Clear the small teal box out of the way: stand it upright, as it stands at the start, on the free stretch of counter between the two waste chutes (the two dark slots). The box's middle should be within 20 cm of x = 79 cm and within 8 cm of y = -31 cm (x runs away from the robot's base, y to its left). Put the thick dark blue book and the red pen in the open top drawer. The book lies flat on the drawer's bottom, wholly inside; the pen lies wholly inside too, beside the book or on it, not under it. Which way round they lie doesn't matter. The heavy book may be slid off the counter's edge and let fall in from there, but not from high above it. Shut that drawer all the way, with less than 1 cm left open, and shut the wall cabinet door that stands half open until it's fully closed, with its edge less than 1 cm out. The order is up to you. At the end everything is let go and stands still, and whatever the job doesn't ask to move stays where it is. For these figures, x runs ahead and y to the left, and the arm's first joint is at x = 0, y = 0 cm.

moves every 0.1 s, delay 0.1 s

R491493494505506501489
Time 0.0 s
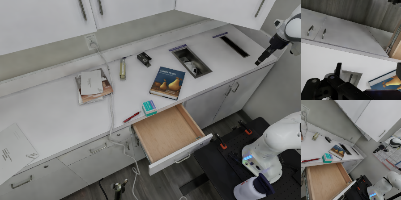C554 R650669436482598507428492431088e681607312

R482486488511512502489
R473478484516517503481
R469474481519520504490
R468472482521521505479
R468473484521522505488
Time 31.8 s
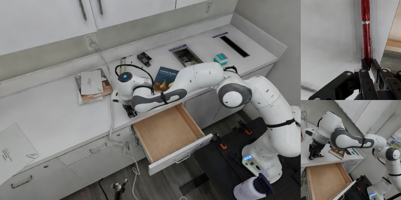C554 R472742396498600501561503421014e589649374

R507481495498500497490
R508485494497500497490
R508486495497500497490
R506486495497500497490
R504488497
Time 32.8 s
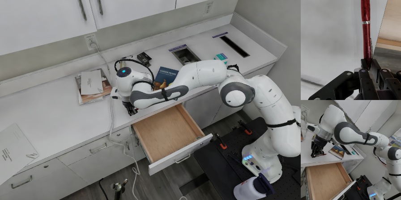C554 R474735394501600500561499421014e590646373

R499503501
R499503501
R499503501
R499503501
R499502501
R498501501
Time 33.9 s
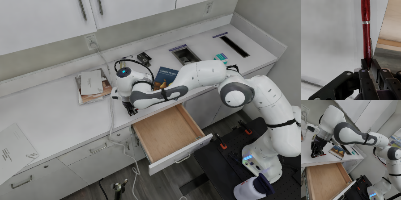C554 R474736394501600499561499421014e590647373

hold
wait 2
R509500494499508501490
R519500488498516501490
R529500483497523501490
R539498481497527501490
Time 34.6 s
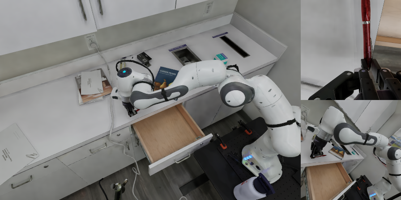C554 R474737392499600496553497415014e591644374

R545496481497529500490
R550494480498529500490
R552495480498529499490
R554496479498530499490
R554497479498530499490
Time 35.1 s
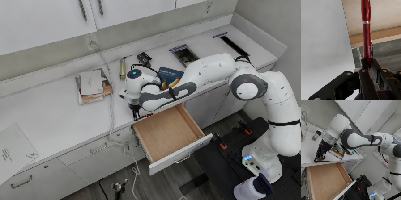C554 R484737385496599490522491403014e599633374

R555497480498530499490
R554498481498530500490
R553499481499530500490
R551502482499530500490
R548505482498530499490
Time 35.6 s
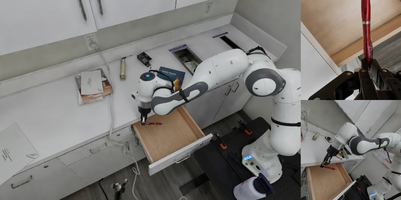C554 R495738378492599486491486401014e607623371

R544509483498530499490
R541512485498530500490
R536516486498530500490
R532520486498530500490
R527525486498530500490
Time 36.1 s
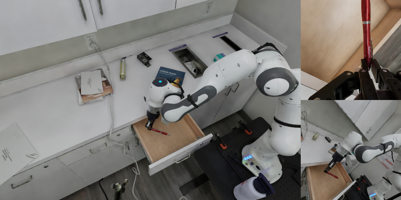C554 R504742372486598485458480411014e611617367

R522528486498530500490
R518532487497529500490
R514535487497529500490
R510541487496529500490
R507547487496530500490
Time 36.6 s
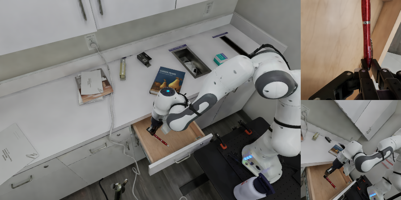C554 R507753369481597486430477432014e609618365

R503551487496524500490
R501552488497518500490
R499548490498513500490
R496543492499509500490
R495536493499506500490
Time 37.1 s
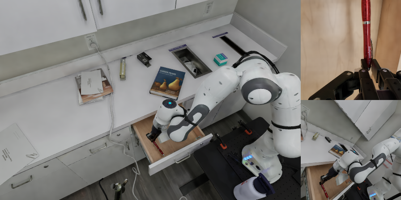C554 R507770365477597488417474451014e600626365

R495530492499504500490
R496525493499504500490
R497520493499503500490
R498514494500503500490
R499512495
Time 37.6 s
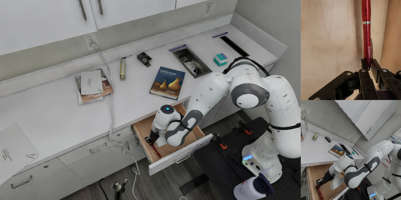C554 R505780364477597488416474453014e594633365

R500510495
R500511495
R501511495
R501512495
R501510495
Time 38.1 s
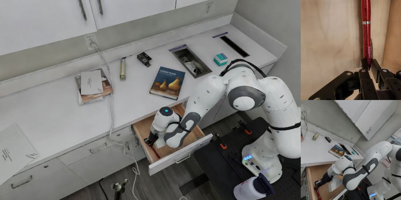C554 R504783364477597488416474453014e592636365

R501507496
R502504496
R503502496
R503502496
R503502496
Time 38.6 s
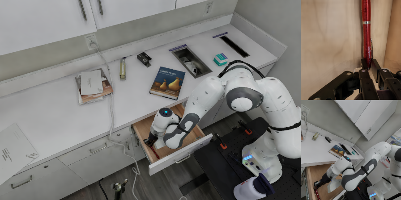C554 R503785364477597488415474453014e591637365

R504502496
R504501497
R505501497
R505500497
R505500497
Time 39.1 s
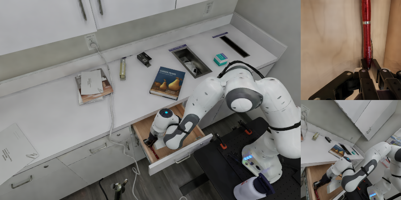C554 R503785363476596489414474455014e591637364

R505500497
R504500497
R504500497
R504500497
R504500498
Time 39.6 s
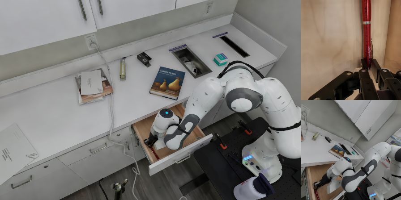C554 R503785363476596489414474456014e591637364

R503500499
R503500499
R503500500
R502500501
hold
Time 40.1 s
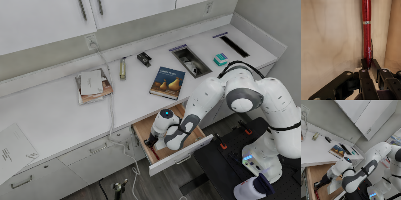C554 R504785363476596489414474455014e591637364

hold
hold
R501500501499500499514
R501500501499500499512
R501500501499500499512
R499499502500500500505
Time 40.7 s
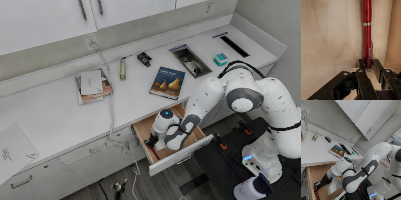C554 R504785362477597488414474455024e591637364

R498499503
R498499503
R498499503
R498499503
R498499502
R497499501
R497499501
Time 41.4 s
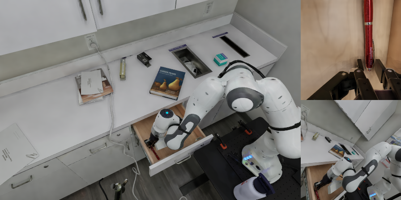C554 R505785363477597488414475456026e592636364

R499492501
R501484502
R505467504
R509451505
R515431508500500500500
R520417511500501499500
R523410520501506496509
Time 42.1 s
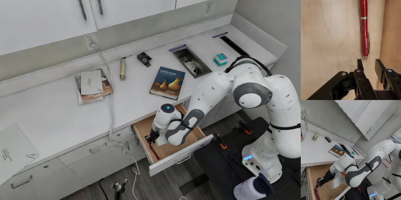C554 R506774365477597488414475456026e598629364

R524409528502511493509
R524413537503518490516
R522418542503522489509
R522429550504524489515
R520438557504525490508
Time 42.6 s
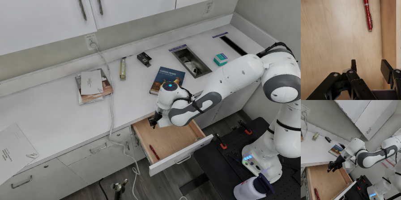C554 R515744380488599493405486471046e615612358

R521454565503525492511
R523467571502524495505
R525481575502523497507
R527489577501522498500
R527492578501522498506
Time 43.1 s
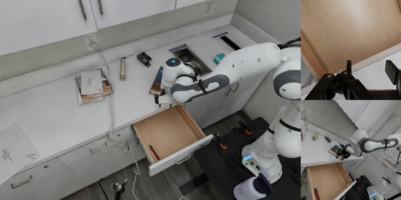C554 R527729406496600498400496500060e623608359

R526493578501521499500
R523494578501521499507
R521496578500521500500
R519497579500521500507
R518498580500522500500
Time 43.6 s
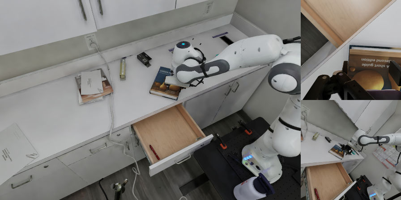C554 R544726439499600500404499529070e625609366

R517498581499522500507
R515498581499522500500
R514500581499521501505
R513502582499520501500
R510508574500517501500
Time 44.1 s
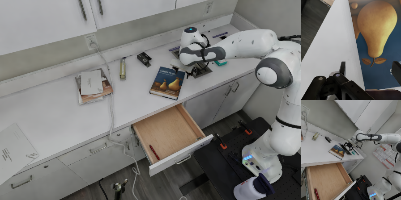C554 R559725468501600500416501554079e623615377

R506512568500514501500
R498513553500510502500
R493512541500508502500
R486508526500505502500
R483503515500503502500
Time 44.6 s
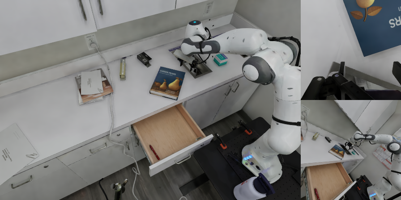C554 R566729485502600500423502564079e621622386

R481500509
R482498506
R483498505
R483499504
R486500503
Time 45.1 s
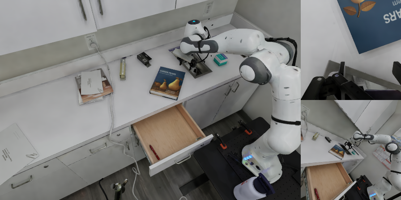C554 R564729488501600500424501565079e619625388

R490501502
R495501501
hold
hold
R502499500
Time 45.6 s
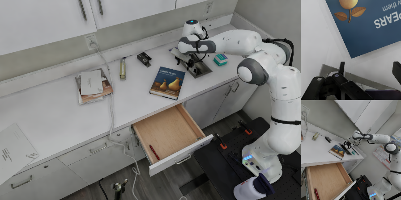C554 R561730488500600500424500565079e618627389

R502499500
hold
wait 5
R500515499
R501530499
R501543499
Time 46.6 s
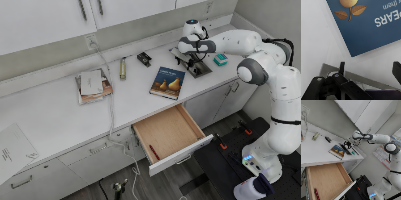C554 R562730488501600500425501566079e617627389

R495548498
R487546497
R477532495502496502500
R470518494502494502500
R461507494503488503500
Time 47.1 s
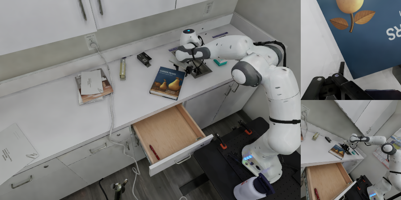C554 R559745485502600498424503564079e614632391

R454502495504483503500
R444502492505479504500
R438503489505476503500
R450504491505481503500
R450504492505480502500
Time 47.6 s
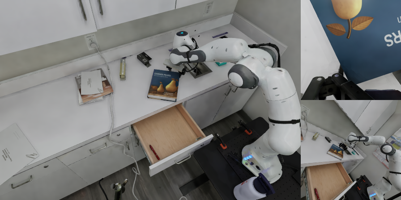C554 R546745483499600501414499551079e610635391

R450503493505479503500
R458503497505482503500
R453503495505481503500
R449503494506479503500
R455504495505482503500
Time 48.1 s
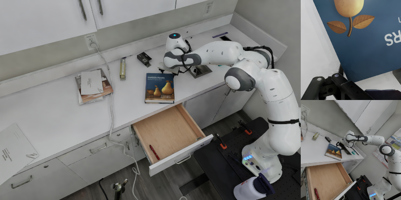C554 R533744480497600504405496531079e606639390

R451504493505481503500
R447504493506479503500
R455505495505482503500
R450505493505481503500
R447505493505479503500
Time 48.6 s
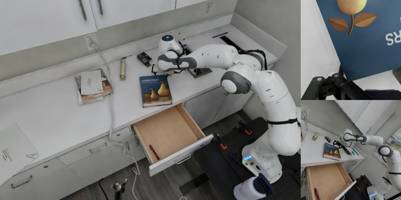C554 R520744478494600507401493512079e603644390

R454505494504482503500
R454505494506483504500
R454504496508483505500
R473501509507489505500
R491499522506496505500
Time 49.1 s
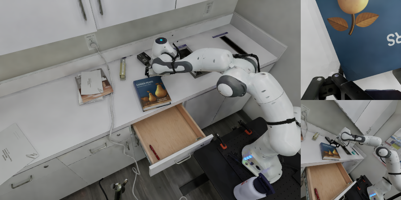C554 R509745475490599509401491494079e600648390

R499499524504499504500
R500479521504499504500
R498458516504498504500
R489447510507495503500
R483442503510491501500
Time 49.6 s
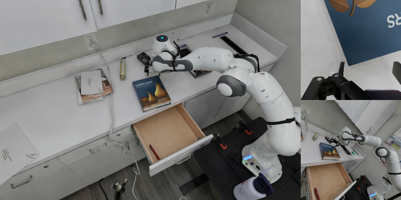C554 R507740480486598513401487493079e600648390

R477459498513487498500
R472478496516485496500
R471495498518484495500
R472503502518485496500
R475506506516486498500
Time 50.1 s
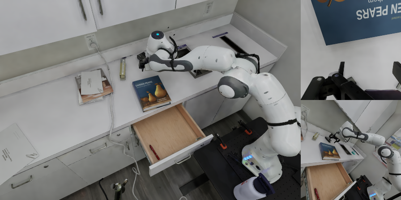C554 R498727477485596524403490478079e598645386

R484505509512490499500
R487504511511491499500
R488501512511492499500
R487500511511492499500
R486501509510492499500
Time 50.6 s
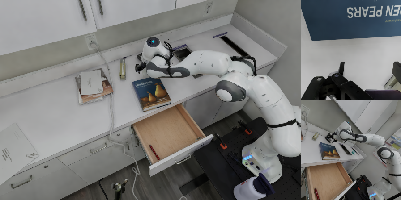C554 R492729477484593533406495468079e595647383

R486501508510492500500
R486501509509492500500
R486501509509493500500
R489501509508494500500
R491500509507495500500
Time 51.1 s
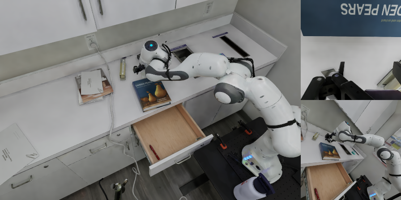C554 R489729477483591537407498463079e594649382

R493500509506496500500
R495499510505496500500
R495499510505496500500
R496499510505497500500
R496500508504497501500
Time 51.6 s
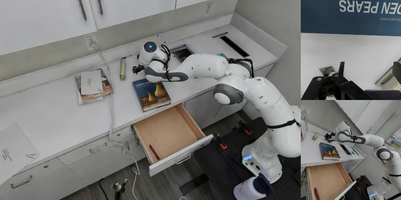C554 R488729477483590539408499461079e593649382

R497501505
R499500503
hold
hold
hold
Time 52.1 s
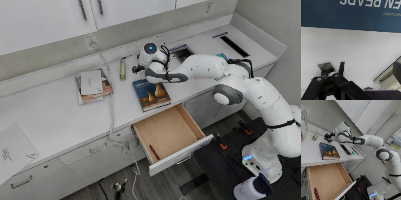C554 R487729479481589542409500459079e593650383

hold
hold
R500500498
R500500498
R500500498
R500500498
R500500498
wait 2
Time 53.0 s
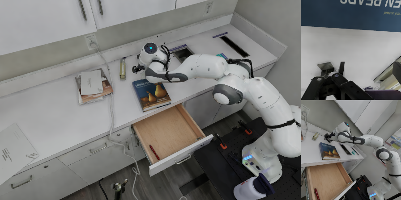C554 R487730479481589542409500459079e593651383

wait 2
R504521500499504499500
R507542501498508499500
R506553501498508499500
R504556502499506499500
R504540497500504500500
R505522492501503501500
R508507480496502499500
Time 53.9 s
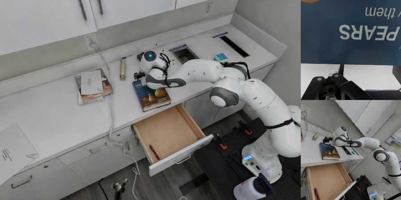C554 R489746478484591539407500463079e592656384

R513499469491501496500
R521493448481498492500
R529493428472496488500
R538493404460493482500
R544491388452490478500
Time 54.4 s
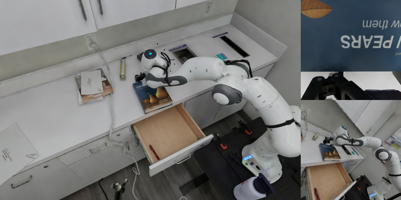C554 R493745468489596526408500462079e593651383

R546493385461491482500
R534495411474494489500
R537498412484497493500
R548483403489499494500
R559464390491500495500
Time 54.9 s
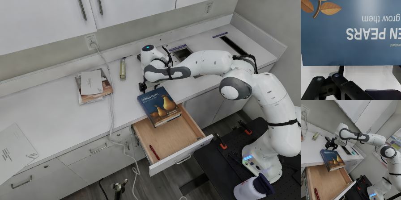C554 R503743439503600492412499453079e598641381

R557456401494501496500
R554459419495503496500
R544477450497504497500
R531490475498505499500
R519500490498505500500
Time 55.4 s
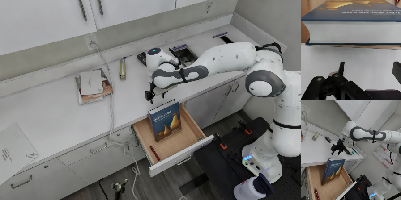C554 R515728413508599488414501449079e609620369

R511504495498506500500
R506505497498505500500
R504503498499505501500
R503501498499504501500
R502499498500503500500
